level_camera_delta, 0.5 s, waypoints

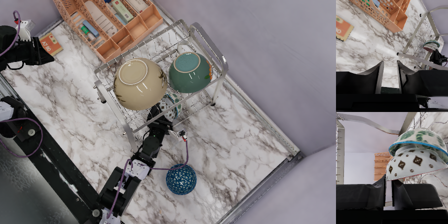R -46 1443 395, 32 7 94, 9 99 -11, 9. L -457 1351 563, 60 65 46, 80 -54 -28, 35. Camera 1592, 0 97 25, 100 0 0

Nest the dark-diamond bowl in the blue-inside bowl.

R490493498507496489491 L500500500500500500501
